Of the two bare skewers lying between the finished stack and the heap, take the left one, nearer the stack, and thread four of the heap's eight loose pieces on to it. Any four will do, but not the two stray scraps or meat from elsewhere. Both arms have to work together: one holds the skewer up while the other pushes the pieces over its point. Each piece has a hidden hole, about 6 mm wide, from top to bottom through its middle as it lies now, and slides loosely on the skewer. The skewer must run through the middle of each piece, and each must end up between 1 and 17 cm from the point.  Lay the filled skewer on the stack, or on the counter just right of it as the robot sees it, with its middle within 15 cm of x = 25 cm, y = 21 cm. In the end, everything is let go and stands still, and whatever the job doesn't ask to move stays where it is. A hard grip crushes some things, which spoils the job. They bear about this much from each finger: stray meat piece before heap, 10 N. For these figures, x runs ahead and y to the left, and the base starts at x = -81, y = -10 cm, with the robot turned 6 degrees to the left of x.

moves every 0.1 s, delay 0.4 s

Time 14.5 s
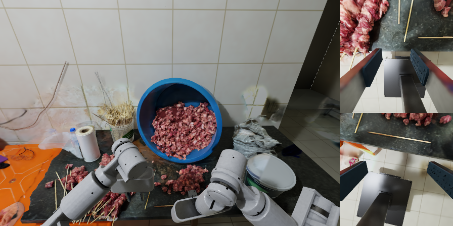C528 R521650336490591540597501523094e584614300 L468657354500599517600500505044e429613298 E500528

B518501499
B518501499
B518501499
B519501498
B519501498
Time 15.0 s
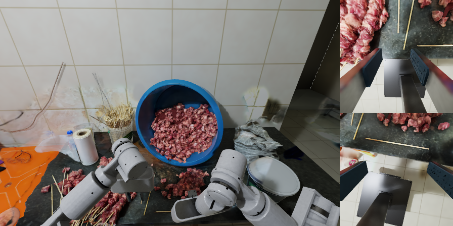C528 R519649336490591540597501523094e583613300 L466657355500599517600500505044e428613299 E500528

B519501498
B519501499
B519500499
B518500498
B518500498
